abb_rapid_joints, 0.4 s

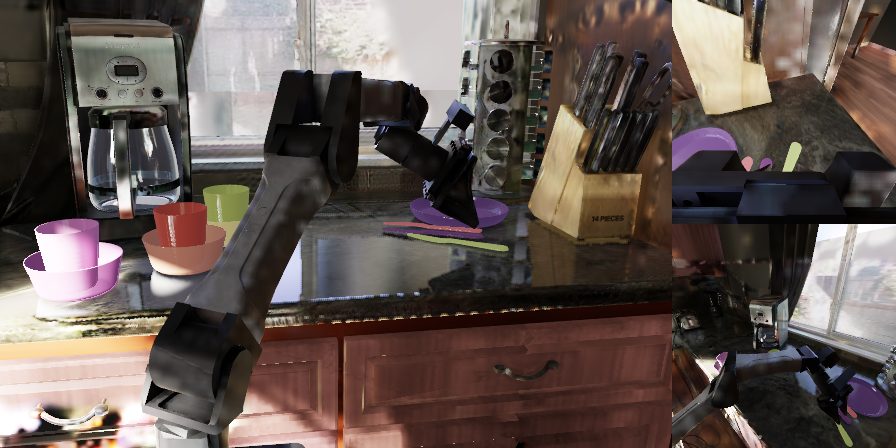R joints -32 144 140 -54 53 58, 428 -396 48, -15 -85 -51, -97 22 -8, 40. Camera -456 -73 298, 96 -11 -27, -12 -99 0
MoveAbsJ [-31.6,144.3,140.1,-54.0,52.7,57.7], vmax, fine, tool0;
g_MoveTo 39.9;

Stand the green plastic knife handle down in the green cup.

MoveAbsJ [-31.8,147.7,139.9,-54.2,52.8,58.1], vmax, fine, tool0;
g_MoveTo 39.6;
